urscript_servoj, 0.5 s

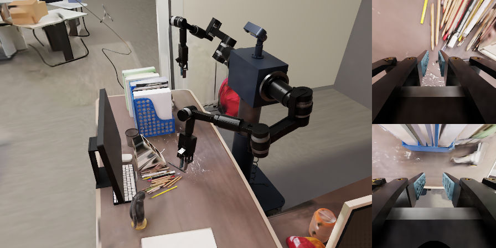R joints 31 5 -112 106 117 33, 284 -432 356, 1 2 -100, -5 -100 -2, 36. L joints 10 80 -64 110 -82 98, 489 149 69, 17 9 -98, 46 -89 0, 20. Camera 868 1242 1154, -28 -78 -56, -94 34 0
servoj([0.5479, 0.0831, -1.9485, 1.8541, 2.0392, 0.5836]) # right
rq_move(147) # right
servoj([0.1755, 1.3885, -1.1103, 1.9118, -1.4377, 1.7033]) # left
rq_move(193) # left

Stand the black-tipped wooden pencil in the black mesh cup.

servoj([0.5527, 0.1246, -1.9519, 1.8799, 2.0300, 0.6354]) # right
rq_move(141) # right
servoj([0.1912, 1.3973, -1.0031, 1.8322, -1.4117, 1.8086]) # left
rq_move(192) # left
